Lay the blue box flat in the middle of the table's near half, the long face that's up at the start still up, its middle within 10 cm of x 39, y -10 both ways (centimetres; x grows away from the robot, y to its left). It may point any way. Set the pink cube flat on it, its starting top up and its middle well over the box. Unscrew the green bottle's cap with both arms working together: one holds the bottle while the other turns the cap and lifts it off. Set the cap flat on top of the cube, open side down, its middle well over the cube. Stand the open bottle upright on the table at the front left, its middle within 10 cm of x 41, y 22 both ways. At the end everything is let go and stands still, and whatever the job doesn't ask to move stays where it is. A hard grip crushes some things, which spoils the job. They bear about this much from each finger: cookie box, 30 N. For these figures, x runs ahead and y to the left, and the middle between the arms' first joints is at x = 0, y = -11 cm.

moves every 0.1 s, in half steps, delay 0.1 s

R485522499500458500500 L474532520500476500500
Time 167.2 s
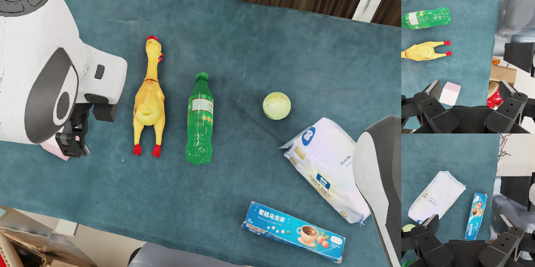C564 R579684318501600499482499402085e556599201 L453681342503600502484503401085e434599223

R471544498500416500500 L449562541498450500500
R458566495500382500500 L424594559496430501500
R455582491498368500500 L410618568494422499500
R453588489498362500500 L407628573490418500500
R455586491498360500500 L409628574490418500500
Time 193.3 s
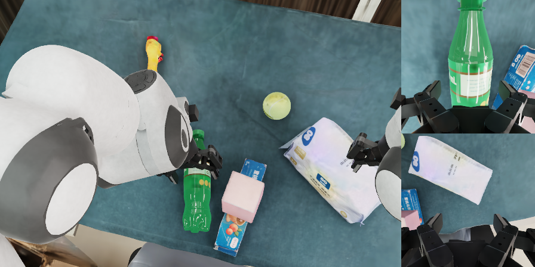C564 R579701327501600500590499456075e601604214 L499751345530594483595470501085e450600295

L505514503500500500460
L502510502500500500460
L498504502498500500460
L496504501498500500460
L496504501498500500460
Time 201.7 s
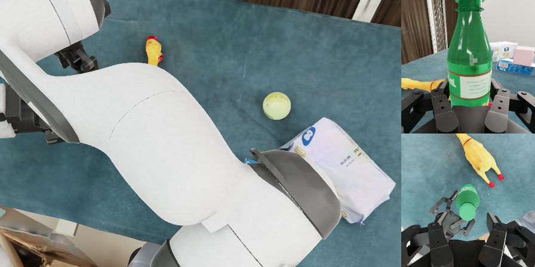C564 R440692378500600499575499433056e512626281 L440730377598515516516501401055e408618311

R495544495
R493558497
R495560503
R495558507
R496542509
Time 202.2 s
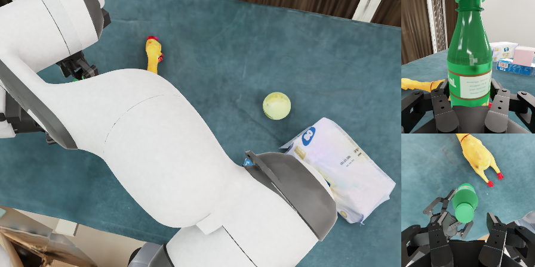C564 R440698376502600498575497434056e511627280 L440730377598515516516501401055e408618311

R496526509
R494516509
R494510509
R494510509
R494510509
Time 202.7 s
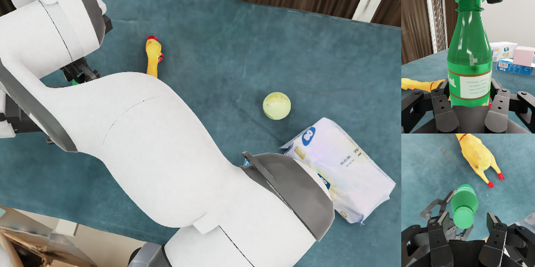C564 R440701376502600498575497433056e511627280 L440730377598515516516501401055e408618311

R495510507503500504460
R496510503500500502460
R496506501500500502460
R496502499500500502460
R499502496498500500471
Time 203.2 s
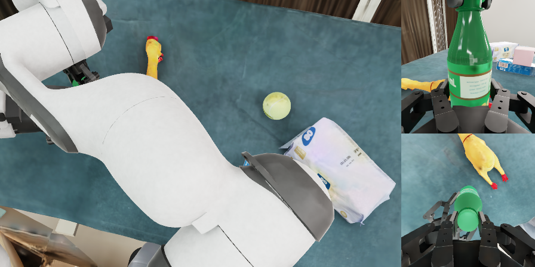C564 R439702377501600500574499433029e511627280 L440730377598515516516501401055e408618311

R499502496498500500471
R499502496498500500471
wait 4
R499502496498458500490
R499502496498418500490
R500502498498386500490
R502500498500372500490
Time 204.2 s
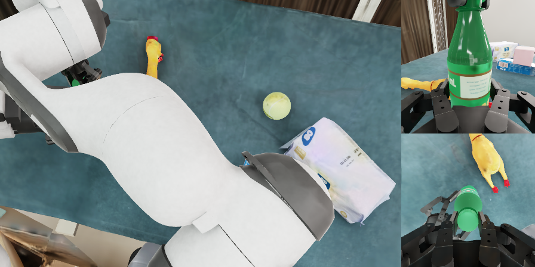C564 R439702377500600500588499452029e511627281 L440730377598515516516500401055e408618311

R502498498500368498490 L502496502
R502498498500366498490 L502496502
R502498498500366498490 L502496502
R502498498500364498490e525494519
R504498497502368498490e525494519
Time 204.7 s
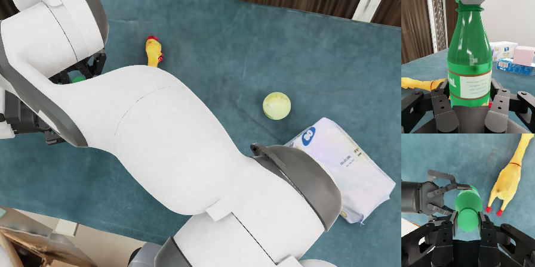C564 R439702376500600500593500536029e513627283 L440730377598515516516500401055e408618311

R504498499500370498490
R504498499500378500490
R504498499500382500490
R504500499502386498490
R504502499502388498490
